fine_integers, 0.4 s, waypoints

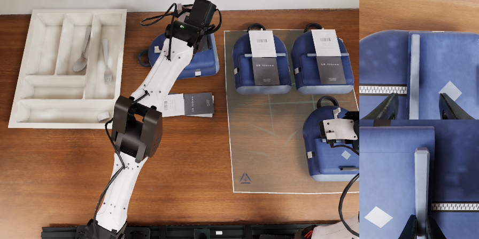R 295 -382 94, 0 -1 -100, 100 6 0, 9. L 583 72 109, 54 9 -84, 18 -98 0, 37. Camera 59 55 896, 32 3 -95, 5 -100 -2
29521,-38182,9405,21517,22832,-151,895,58327,7234,10942,-29540,-2642,-8825,3712

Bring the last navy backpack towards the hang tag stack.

29342,-38093,9105,21534,22885,-196,0,59091,7507,9367,-29492,-2600,-9027,3738
